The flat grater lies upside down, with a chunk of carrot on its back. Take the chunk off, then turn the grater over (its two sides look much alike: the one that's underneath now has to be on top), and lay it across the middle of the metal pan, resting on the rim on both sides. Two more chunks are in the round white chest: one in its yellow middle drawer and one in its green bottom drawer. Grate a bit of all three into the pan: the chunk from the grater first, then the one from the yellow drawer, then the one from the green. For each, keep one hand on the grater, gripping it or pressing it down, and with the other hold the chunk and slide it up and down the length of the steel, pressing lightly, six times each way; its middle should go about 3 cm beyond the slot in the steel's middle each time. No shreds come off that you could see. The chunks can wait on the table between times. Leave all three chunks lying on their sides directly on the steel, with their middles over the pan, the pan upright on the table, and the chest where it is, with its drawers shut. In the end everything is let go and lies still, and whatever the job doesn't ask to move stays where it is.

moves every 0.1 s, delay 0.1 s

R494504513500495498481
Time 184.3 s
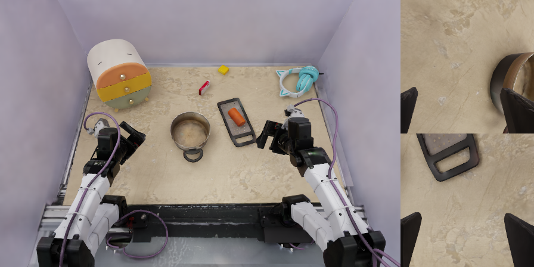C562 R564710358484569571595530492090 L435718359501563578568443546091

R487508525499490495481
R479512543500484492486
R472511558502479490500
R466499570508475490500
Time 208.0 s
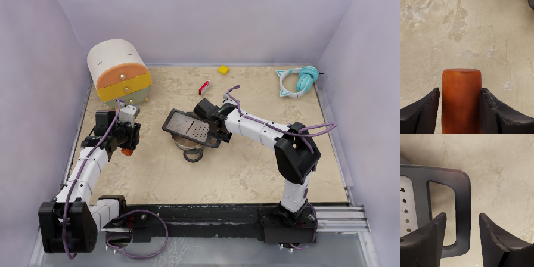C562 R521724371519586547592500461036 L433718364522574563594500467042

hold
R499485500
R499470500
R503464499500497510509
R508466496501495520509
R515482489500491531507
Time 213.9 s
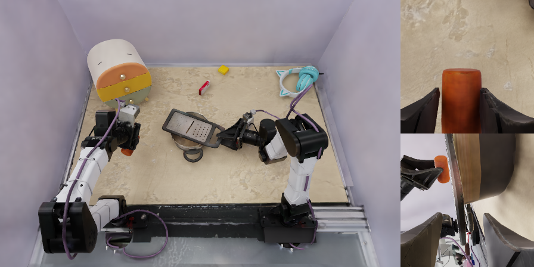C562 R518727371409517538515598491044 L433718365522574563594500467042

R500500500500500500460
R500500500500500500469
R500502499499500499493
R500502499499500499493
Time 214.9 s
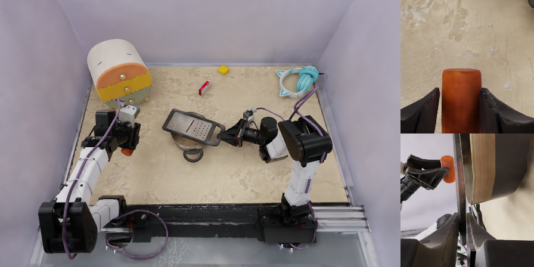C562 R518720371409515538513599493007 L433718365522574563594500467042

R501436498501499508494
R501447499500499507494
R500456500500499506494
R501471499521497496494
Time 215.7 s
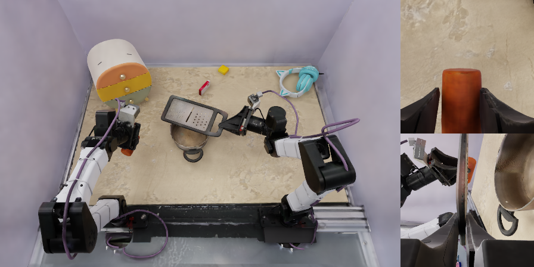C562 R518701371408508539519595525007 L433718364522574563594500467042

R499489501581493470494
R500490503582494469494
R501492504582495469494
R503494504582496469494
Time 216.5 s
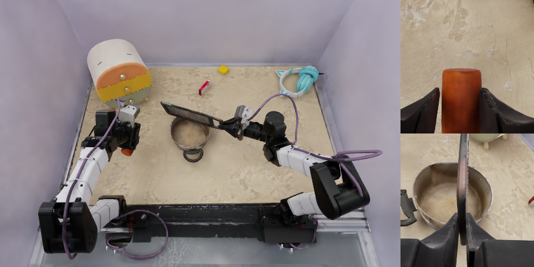C562 R517700370407509535532473591007 L433718364522574563594500467042

R503487504584496470494
R503482504586495471494
R503479504587494472494
R502480503566496480494
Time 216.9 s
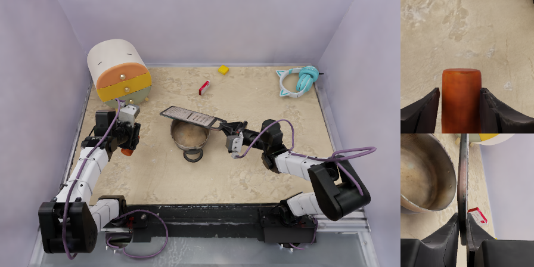C562 R517702370407512536508414551007 L433718364522574563594500467042

R501483502544497488494
R500482499526499495494
R500483499517499499494
R500486498512499501494
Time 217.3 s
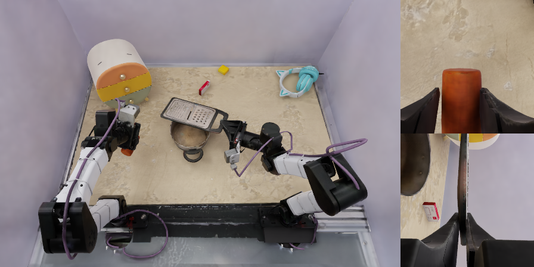C562 R518701371408512537493401514007 L433718364522574563594500467042

R500487498509499502494
R500490498507499502494
R500494498504500502494
R500497499
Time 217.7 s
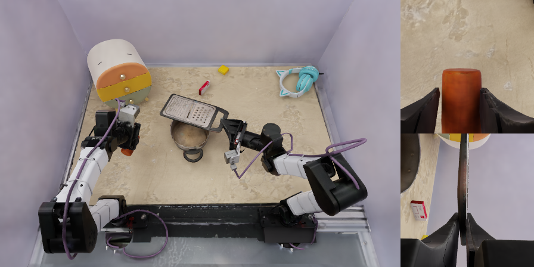C562 R518698371408508538493400506007 L433718364522574563594500467042

hold
hold
R500502500
R500503500
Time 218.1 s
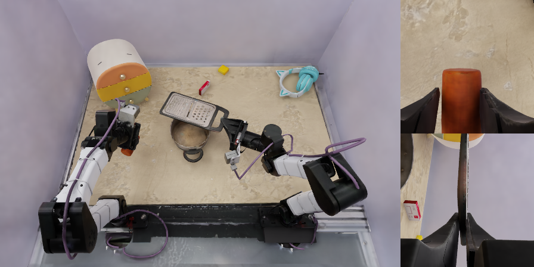C562 R518697371408506538494400503007 L433718364522574563594500467042

R500503500
R500503500
R500503500
R500503500
R500503500
R500502500
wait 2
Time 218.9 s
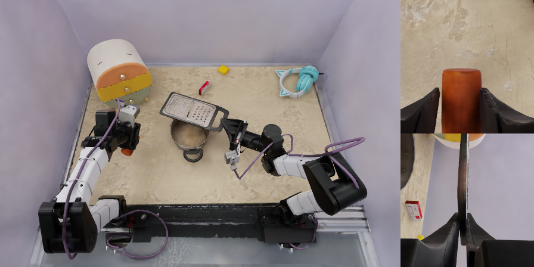C562 R518697371408507538495400504007 L433718364522574563594500467042

hold
hold
hold
hold
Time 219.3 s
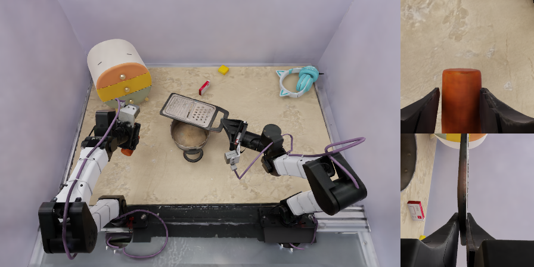C562 R518698371408507538494400505007 L433718364522574563594500467042

hold
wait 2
R498511496499500497494 L512492505
R497525493498501494494 L523485510
R496537490497502491494 L535479515500501500490
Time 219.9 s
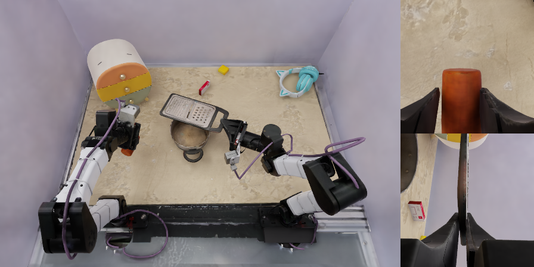C562 R517698370408508537494400506007 L434718364522575563594500467042

R498546490496503489494 L539475520
R500544493498504489494 L535477520
R501535497500504491494 L535483519500497500490
R501527500502503494494 L536486520500496500490
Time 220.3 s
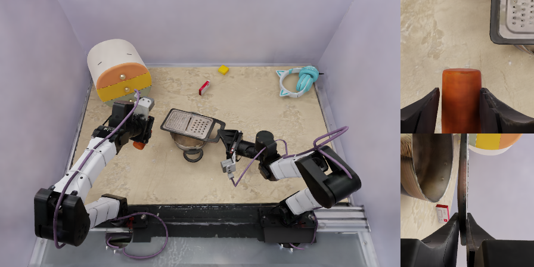C562 R516712366409520536484402514007 L447712369525575562593500462042

R501518502505502497494 L536489520501497500490
R503521501503502498494 L538489521501497500490
R504524499502502498494 L538488522502497500490
R504527498500502497494 L539486523503497500490
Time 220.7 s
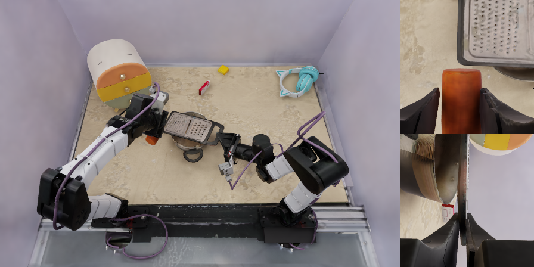C562 R515717366410520538482402510007 L459710373526576560592500461042

R504528498498502497494 L540486523503497500490
R505531498496502496494 L540487522502497500490
R506532497495502496494 L539488522502497500490
R507529497494502495494 L536490520502497500490
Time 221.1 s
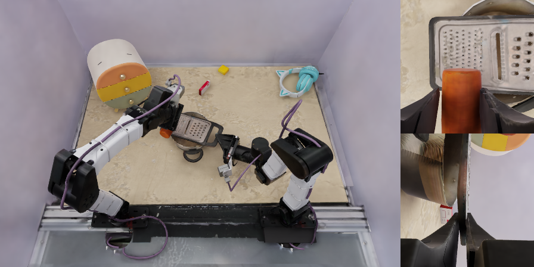C562 R514720366409517538484401506007 L472707379526576560592500460042

R507526496494502495494 L531493517502497500490
R507523496493502494494 L526494514501497500490
R507523496493502494494 L522494512
R507523497493502494494 L519494511
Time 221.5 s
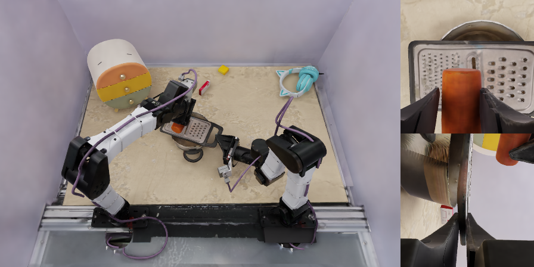C562 R514721366409516538485401505007 L482706384526575560592500461042

R507523497493502494494 L512495508
R507523497493502494494 L507500506
R506522497493502494494 L503503504
R505520498494502495494 L503506505
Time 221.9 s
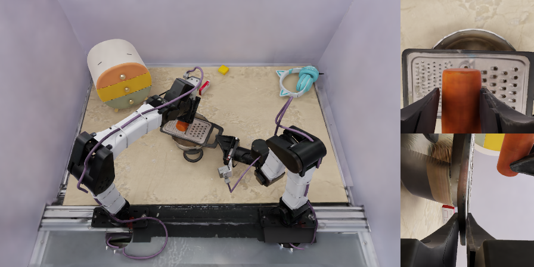C562 R515722366409517539484401506008 L485706385526575560592499462042

R504516499495502496494 L504509505
R504513500496502497493 L505511505
R502507500498501498493 L505513504
R501502501 L504511503
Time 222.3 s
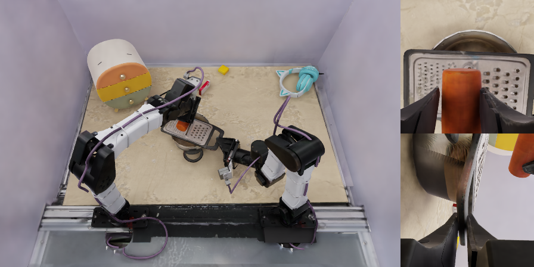C562 R516726365410522539481402510009 L486707386525575560592499462042

L503510502
L503507503
L503506503
L502506502
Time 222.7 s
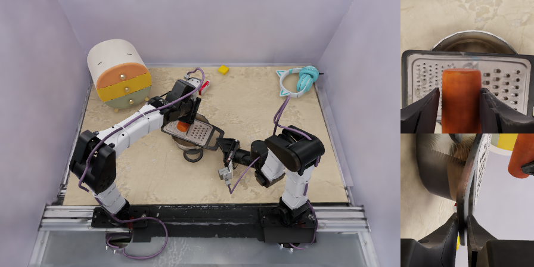C562 R516726365411522539480403510009 L486708386525575561592499462042

L502506502
L502506502
L501504502
hold
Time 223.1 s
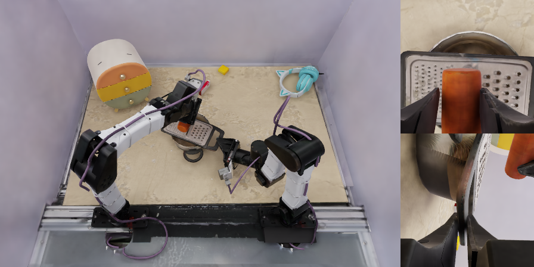C562 R516726365411522539480403510009 L487710386525575561593500462042

hold
hold
hold
hold
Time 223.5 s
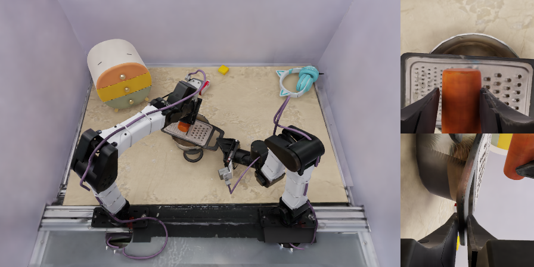C562 R516726365411522539480403510009 L487710387524575562593500463042

hold
L503512499500502500490
L507525500500503500490
L508531500500504500490
L510529502500504500490
L503523496497503502490
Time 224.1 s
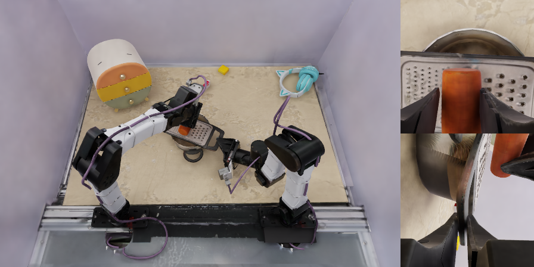C562 R516726365411522539480403510009 L487717386524576561593501462042

L496519489494503504490
L481521493494507508490
L467521500495511510490
L455521506496515512490
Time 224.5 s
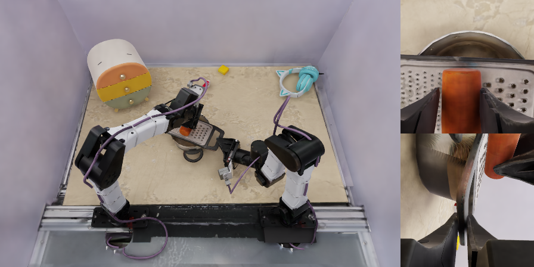C562 R516726365411522539480403510009 L488718387526575561592501460042

L453520506495514512490
L475517492493506510490
L502516476491500506490
L523517465489495503490
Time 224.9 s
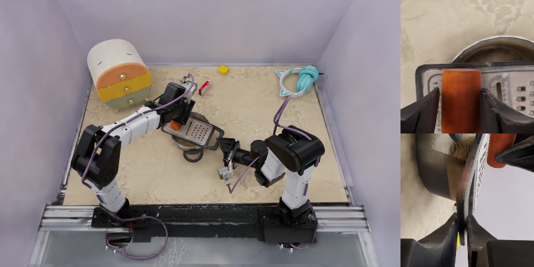C562 R516726366411522539480403510009 L480718392527574562589506455042

L524517465489494501490
L528516465488491498490
L529518467487488497490
L534517466487486496490
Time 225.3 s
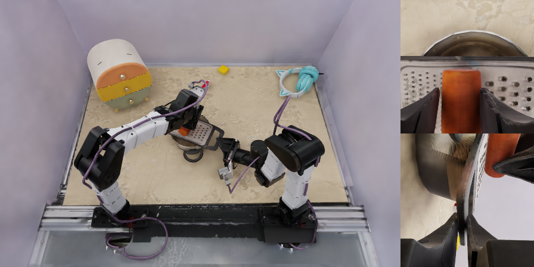C562 R516726366411522539480403510009 L488718386524574563592504460042

L530519468487488496490
L503518481489496501490
L475515495491503505490
L458517505492509509490
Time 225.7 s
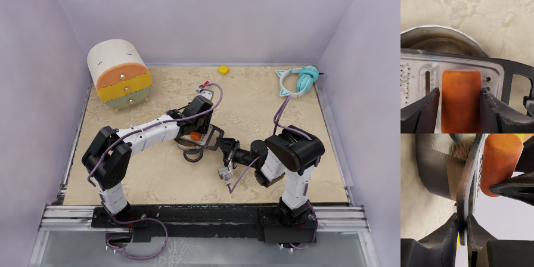C562 R516726366411522539480403510009 L498718382523574563595498468042

L457517505493510510490
L452515506494513512490
L451516505495516514490
L446518507496518515490
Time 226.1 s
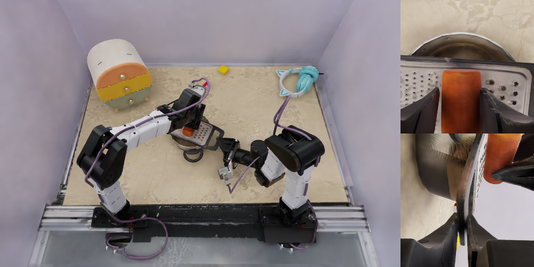C562 R516726366411522539480403510009 L489719387526575561592499462042

L452517504496516514490
L478519490494508510490
L505515476492502506490
L520517469491499503490
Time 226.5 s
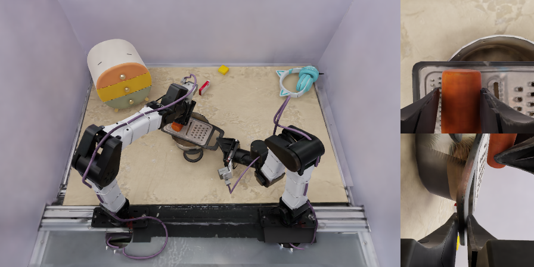C562 R516726366411522539480403510009 L480719392525575562590505458042

L522517468490496501490
L529516465489493498490
L530516466488489496490
L535515466487486495490
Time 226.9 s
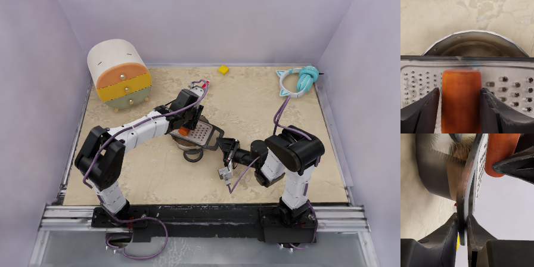C562 R516726366411522539480403510009 L488719386523574563592504461042

L531514469487488496490
L504513482489496501490
L475513496492503505490
L457511506493509509490
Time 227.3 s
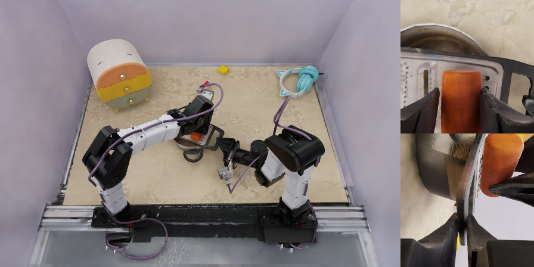C562 R516726366411522539480403510009 L498719381523575562595497468042

L456511506494510510490
L452513508496513512490
L453512506497517512490
L449514508497519513490
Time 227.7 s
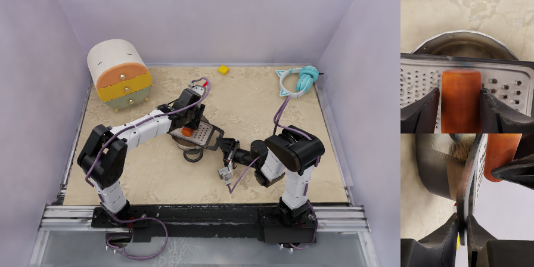C562 R516726366411522539480403510009 L489719386525576561593500462042

L454513506497516513490
L481513492495508509490
L509514477493501504490
L526516468492495500490
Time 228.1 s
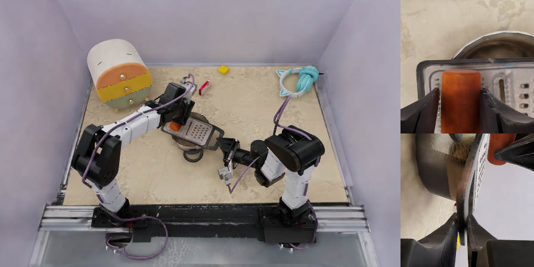C562 R516726366411522539480403510009 L479719392525576561589506455042

L527516469491494499490
L529518469490490497490
L528517471489487496490
L534517468488485495490
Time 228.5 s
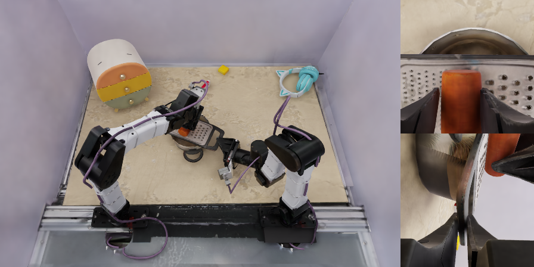C562 R516726365411522539480403510009 L488719386524575562592504460042

L531516469488488496490
L504517482490496501490
L477519496491504505490
L458519506493510509490
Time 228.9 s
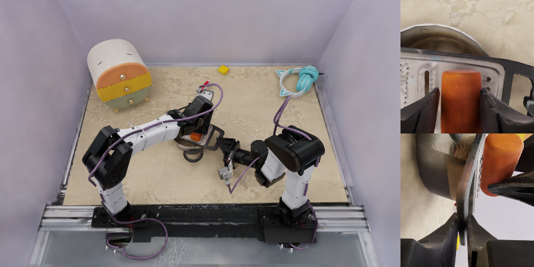C562 R516726365411522539480403510009 L498719381523574563595497468042

L457518505493511510490
L450518506495513513490
L449520505495516515490
L445518507496518515490
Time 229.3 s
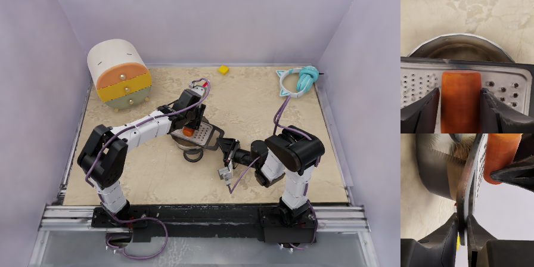C562 R516726365411522539480403510009 L490719387527574561592498462042

L450517504496515515490
L477518490494508510490
L505520475492501506490
L522519466490495502490
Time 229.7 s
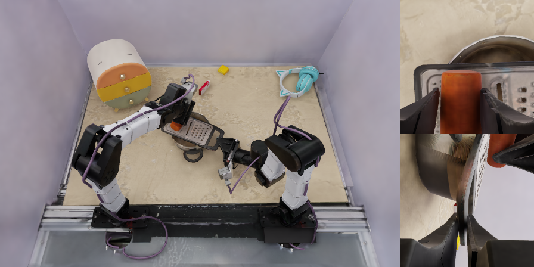C562 R516726365411522539480403510009 L480719392526574562589506455042

L524519466489494501490
L527520465488491498490
L528519466487488497490
L534520464486486496490
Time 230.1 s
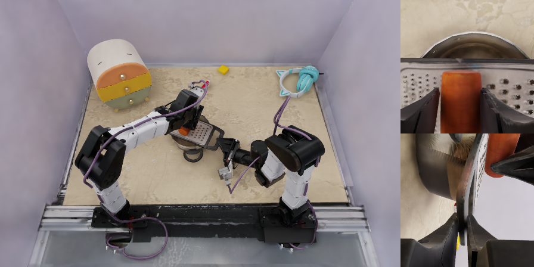C562 R516726365411522539480403510009 L488719387524573563592504460042

L530522467486488497490
L503522480488496501490
L474521494490503506490
L457521503492509509490
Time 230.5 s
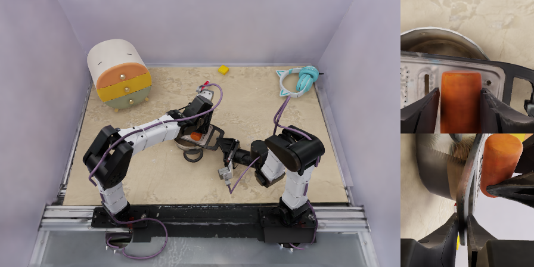C562 R516726365411522539480403510009 L498719382524573564595497468042

L456521503492511511490
L449519505494513514490
L448521505495516516490
L444521505495518516490
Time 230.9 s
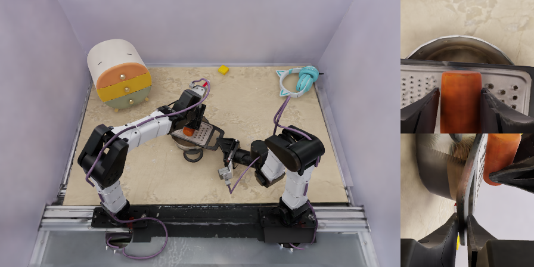C562 R516726365411522539480403510009 L490720387527574562592498462042

L449522503495516515490
L475524489493508511490
L503525474491501507490
L520524465489494504490
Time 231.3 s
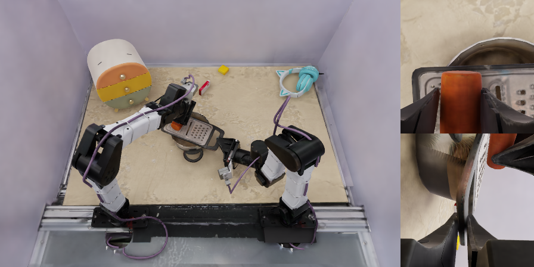C562 R516726365411522539480403510009 L481720393528573562589504455042

L523526463489493503490
L528527462487491499490
L527529465486488498490
L532528462485486496490
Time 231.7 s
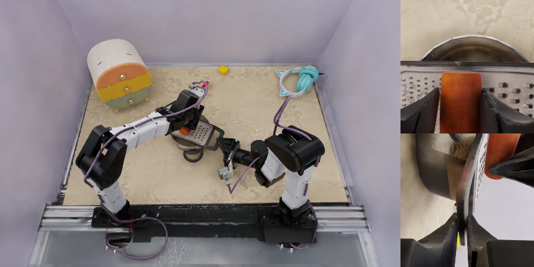C562 R516726365411522539480403510009 L489720388524572565592504461042

L530530463484489497490
L503527475485497502490
L475528488487504507490
L456527498489510511490
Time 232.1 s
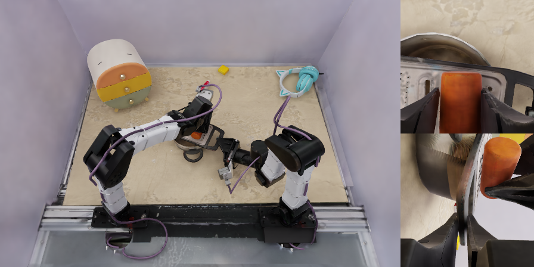C562 R516726365411522539480403510009 L498720384524571566595497469042

L455526497489512512490
L446524501491514515490
L444525501493516517490
L440524503494518518490
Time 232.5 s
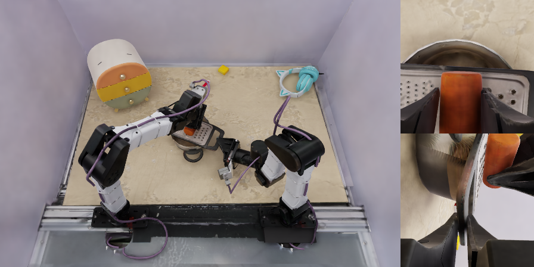C562 R516726365411522539480403510009 L491720388528572563592497462042

L446522499493515517490
L474519486491508513490
L501517471489501508490
L519518462488495504490
